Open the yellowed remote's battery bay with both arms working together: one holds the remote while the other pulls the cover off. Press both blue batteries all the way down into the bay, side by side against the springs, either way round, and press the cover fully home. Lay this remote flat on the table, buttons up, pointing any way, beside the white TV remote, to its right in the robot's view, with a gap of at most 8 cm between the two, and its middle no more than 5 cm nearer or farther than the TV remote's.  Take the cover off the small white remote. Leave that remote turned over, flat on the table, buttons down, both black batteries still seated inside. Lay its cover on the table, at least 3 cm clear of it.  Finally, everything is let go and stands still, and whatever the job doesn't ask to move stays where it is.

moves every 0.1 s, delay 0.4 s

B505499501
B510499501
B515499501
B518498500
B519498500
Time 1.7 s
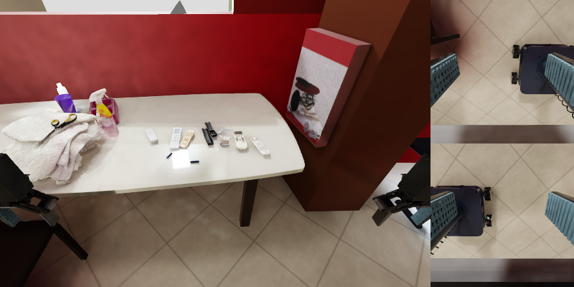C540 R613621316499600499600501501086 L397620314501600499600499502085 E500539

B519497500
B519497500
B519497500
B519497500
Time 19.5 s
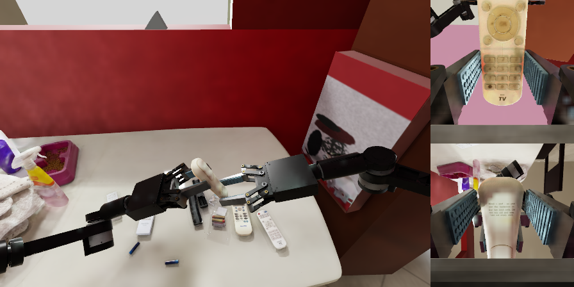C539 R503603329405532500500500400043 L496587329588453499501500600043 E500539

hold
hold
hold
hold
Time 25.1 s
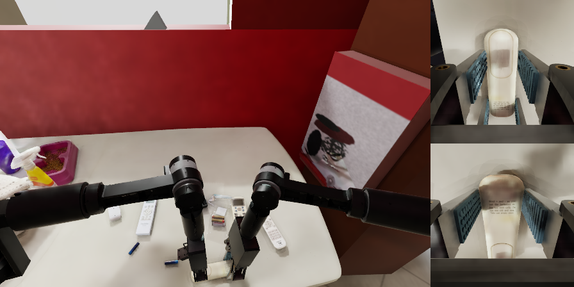C539 R510679313482598496516499401043 L489673309501600499484501599034 E500539

hold
L500501500
L500502500
L500502500
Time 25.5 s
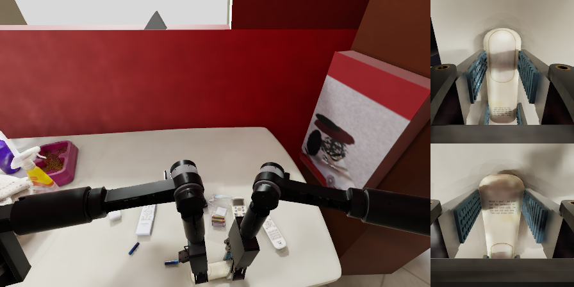C539 R510679313482598496516499401043 L489674309501600500484500599034 E500539

L500502500
hold
L500502500
L500502500
L500502500
L500502500
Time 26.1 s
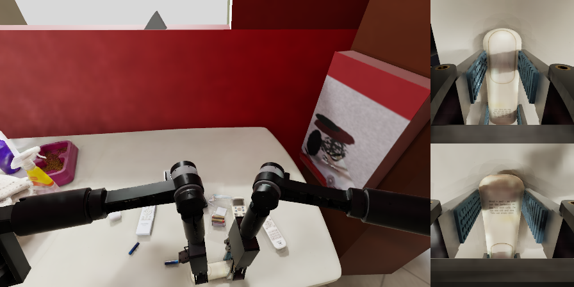C539 R510679313482598496516499401043 L489675309501600500484501599034 E500539

hold
L500502500
L500502500
L500502500
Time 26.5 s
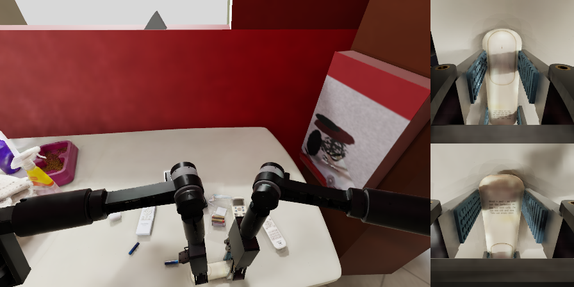C539 R510679313482598496516499401043 L489676309501600500484500599034 E500539

L500500500
hold
hold
L500499500
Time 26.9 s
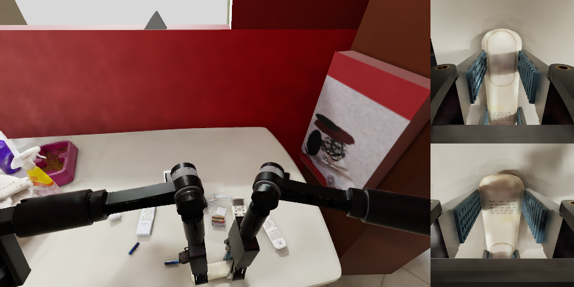C539 R510679313482598496516499401043 L489676310501600500484500599034 E500539

L500498500
hold
L500499500500500500487
L500499500500500500487
L500500500500500500490
L500500500500500500495
L500500500500500500495
L500500500500500500495
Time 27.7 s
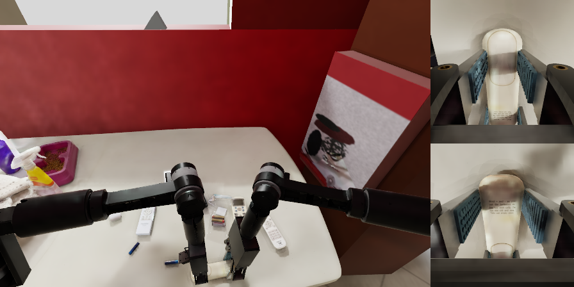C539 R510679313482598497516499401043 L489676309501600500484500599027 E500539

L500500500500500500505
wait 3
L500496500
L500491500
L500484500
L500479500
L500486501
L500496501
hold
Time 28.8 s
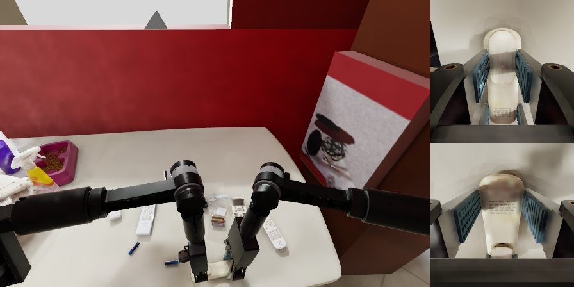C539 R510679313482598497516500401043 L490672310502600500484501599027 E500539

hold
L495491510
L491482520500500502500
L485489537500499505500
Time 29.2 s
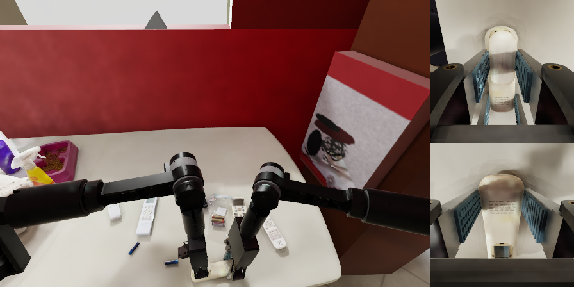C539 R510679313482598497516500401043 L490669310502600500485500599028 E500539

L481498547499499507500
L483517539499499505500
L489533527500500503500
L494533514
L498526505
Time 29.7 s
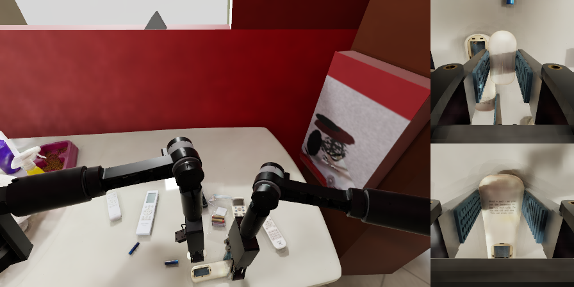C539 R510679313482598497516500401043 L483665324495600499484500599028 E500539

L500515501
L500506500
L500501500500500500517
L500500500500500500517
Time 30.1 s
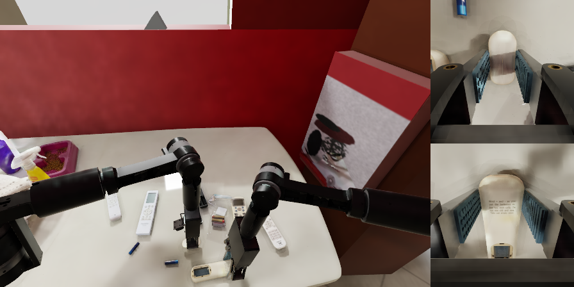C539 R510679313482598497516500401043 L480677331492600499484500599028 E500539

L500500500500500500514
hold
hold
hold
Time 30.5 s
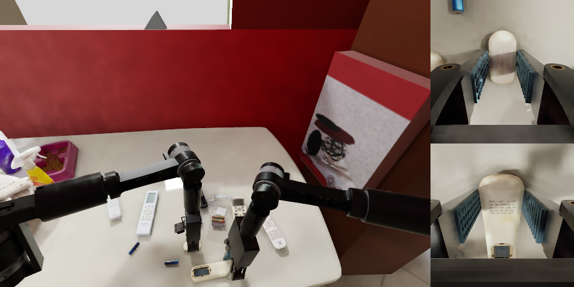C539 R510679313482598497516500401043 L480679331492600499484500599040 E500539

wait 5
L496482500500499500500
L492464500500497500500
L474465500501488499494
L458472499501480499494
L442485500501472498494
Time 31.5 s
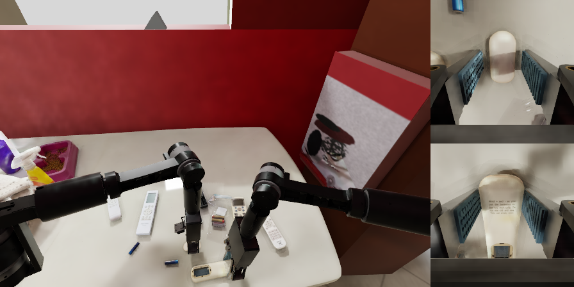C539 R510679313482598497516500401043 L480676331493600499484500599042 E500539

L435495499502467497500
L430499499502465498500
L431498498502465498500
L442501499502470498500
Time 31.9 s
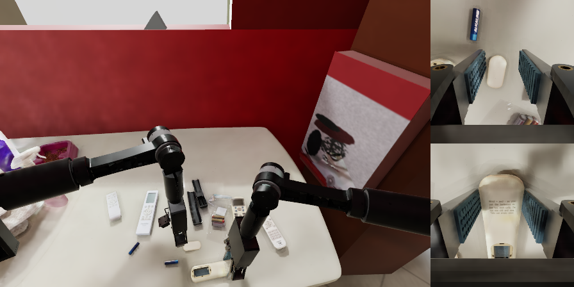C539 R510679313482598497516500401043 L465664331495600499457499590035 E500539

L451505499501476498500
L472511499501487499500
L489516500500495500500
L499510499
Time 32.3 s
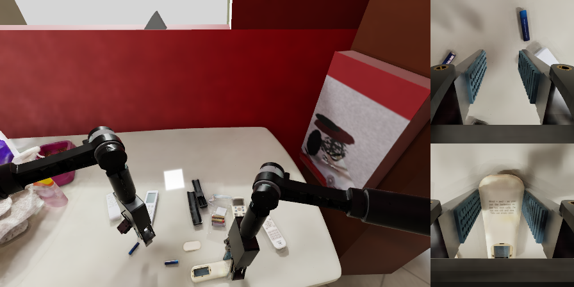C539 R510679313482598497516500401043 L437664330499600500419499559035 E500539

L500503500
L500500500
hold
hold
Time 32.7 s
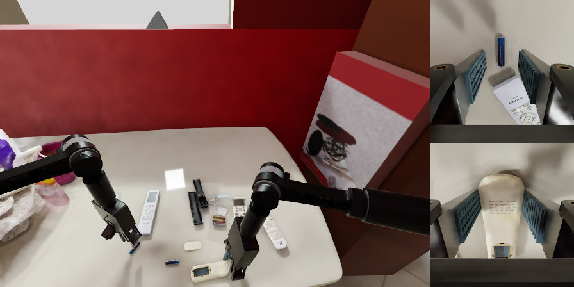C539 R510679313482598497516500401043 L430669329500600500413500549035 E500539

L501516500500500500491
L502533501500500500491
L501527500500500500493
L500514499
L500506499
L500503499
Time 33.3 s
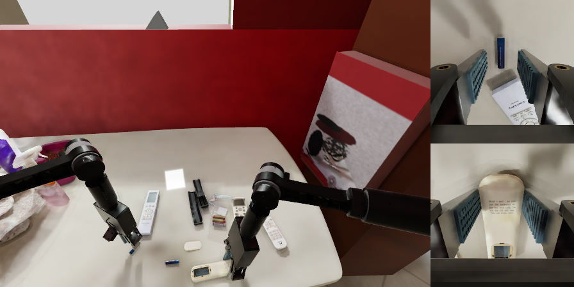C539 R510679313482598497516500401043 L431675330500600500413500549024 E500539

L500501500500500500476
L500500500500500500476
L500500500500500500485
L500500500500500500491
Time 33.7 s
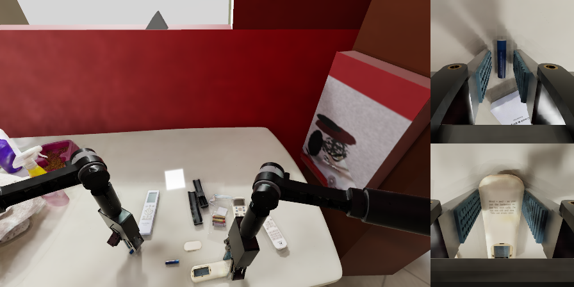C539 R510679313482598497516500401043 L431679330500600500413500549024 E500539

L500500500500500500491
L500500500500500500491
hold
hold
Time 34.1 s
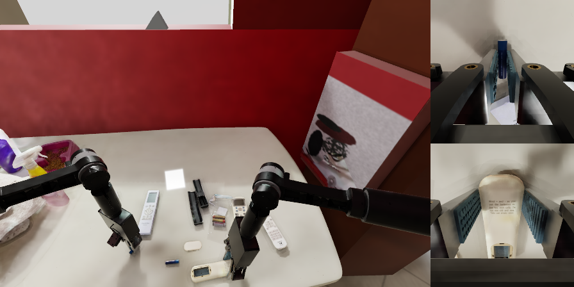C539 R510679313482598497516500401043 L431679330500600500413500549009 E500539

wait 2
L504482499500501500491
L508464497500502499491
L524463492501509499491
L537470488501516499491
L553484482501523499491
L561496479501527499491
L565500476501529499491
L565500477501528499491
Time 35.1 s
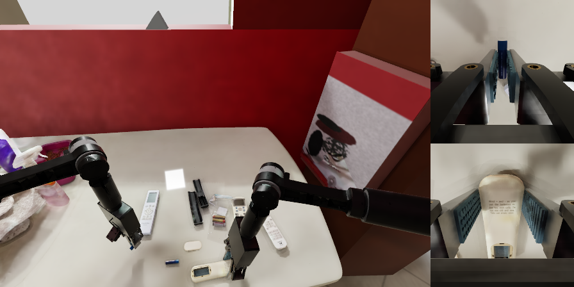C539 R510679313482598497516500401043 L440666327501600501420500559009 E500539

L565500477500528498491
L565500476500528498491
L556507479501523499491
L546514483501517499491
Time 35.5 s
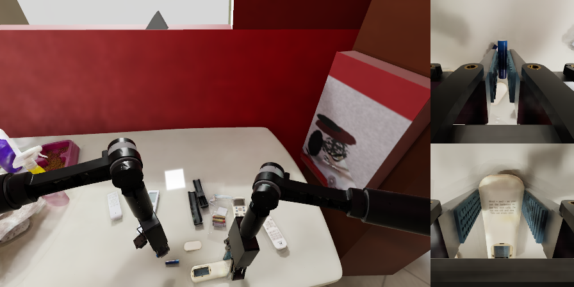C539 R510679313482598497516500401043 L466664317503600502450500587009 E500539

L524518491500509499491
L508518496
L500511499
L500503500
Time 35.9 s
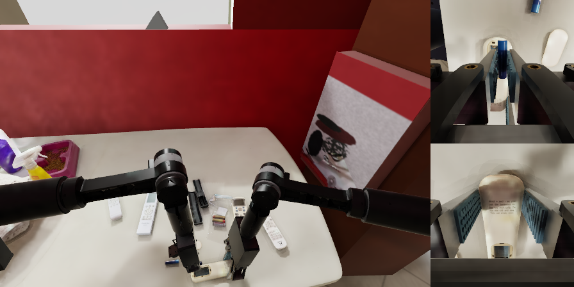C539 R510679313482598497516500401043 L489667309505600501482500598009 E500539

hold
hold
L500503500
L500507501
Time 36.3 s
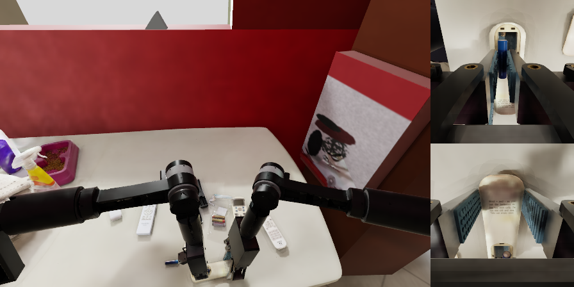C539 R510679313482598497516500401043 L491672308506600500484500599009 E500539

L500505501
L500502500
L500501500500500500515
L500500500500500500515
L500500500500500500514
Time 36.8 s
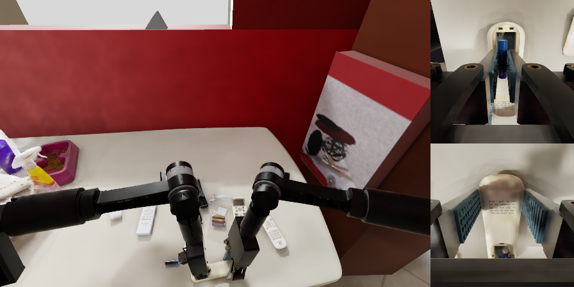C539 R510679313482598497516500401043 L491674309506600501484500599009 E500539

L500500500500500500506
hold
hold
hold
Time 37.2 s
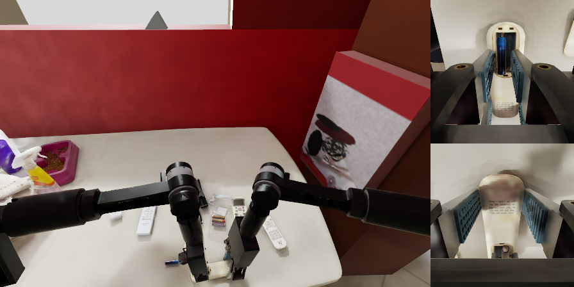C539 R510679313482598497516500401043 L491674309506600501484500599021 E500539

L509499502
L518498503
L522497503
L522497503
L514499501
L506500500
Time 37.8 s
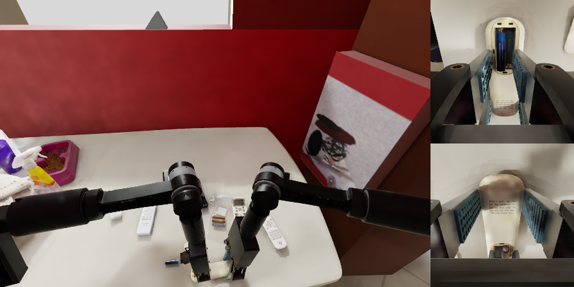C539 R510679313482598497516500401043 L494674309506600501484500599022 E500539

L502500500500500500478
L500500500500500500478
L500500500500500500487
hold
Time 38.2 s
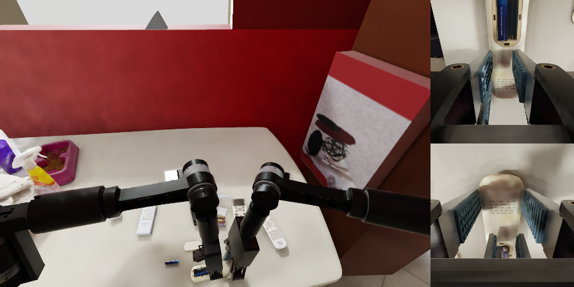C539 R510679313482598497516500401043 L500673310506600501484500599022 E500539

hold
hold
L495500499
L491501499
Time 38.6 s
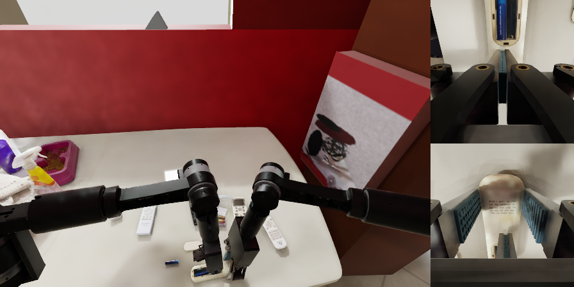C539 R510679313482598497516500401043 L500673310506600501484500599000 E500539

L492501499
L495500499
L498500500
hold
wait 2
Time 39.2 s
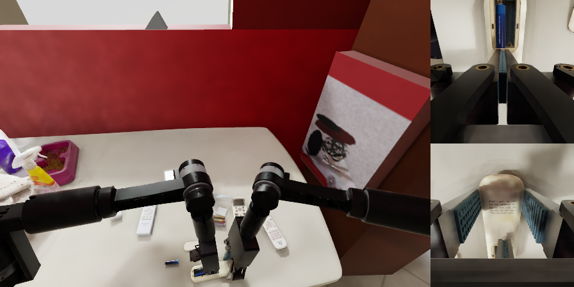C539 R510679313481598497516500401043 L498673310506600501484500599000 E500539

L497500499
L495500499
L496501499
L498501499
L499502500
L500503500
